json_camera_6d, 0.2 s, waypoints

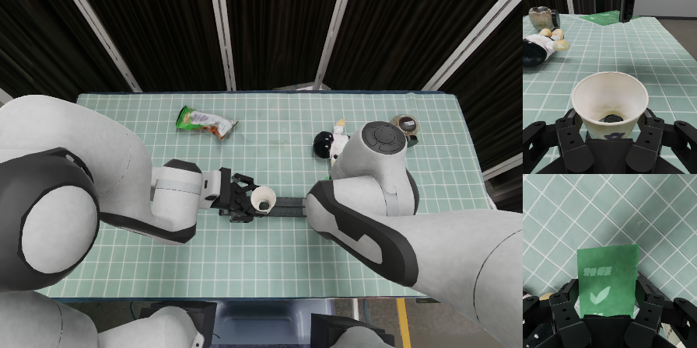R 192 58 758, -1 36 93, -76 60 -24, 64. L 0 80 816, 87 19 45, 0 92 -39, 61. Camera 859, 1 -37 -93
{"right": {"position": [0.192, 0.058, 0.758], "rotation": [0.646, 0.714, -0.270, -0.763, 0.600, -0.240], "gripper": 0.064}, "left": {"position": [0.000, 0.080, 0.816], "rotation": [0.489, -0.346, -0.801, 0.003, 0.919, -0.395], "gripper": 0.061}}

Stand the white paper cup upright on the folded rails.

{"right": {"position": [0.145, 0.057, 0.757], "rotation": [0.641, 0.716, -0.277, -0.768, 0.594, -0.241], "gripper": 0.064}, "left": {"position": [-0.001, 0.083, 0.824], "rotation": [0.512, -0.316, -0.799, -0.005, 0.929, -0.371], "gripper": 0.085}}
